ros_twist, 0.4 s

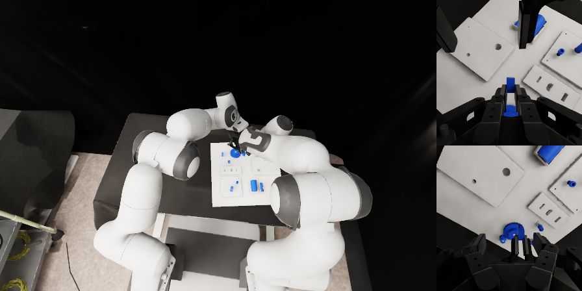R 534 -162 160, 19 23 -95, -73 68 1, 66. L 555 -104 109, -35 -36 -87, -71 71 0, 11. Camera -81 -23 1156, 53 4 -85, 10 -100 2

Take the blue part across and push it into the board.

right_twist: {linear: {x: -0.019, y: -0.120, z: 0.013}, angular: {x: 0.27, y: -0.18, z: 0.31}}
right_gripper: {position: 0.085}
left_twist: {linear: {x: -0.029, y: 0.019, z: -0.012}, angular: {x: 0.11, y: -0.04, z: -0.34}}
left_gripper: {position: 0.000}
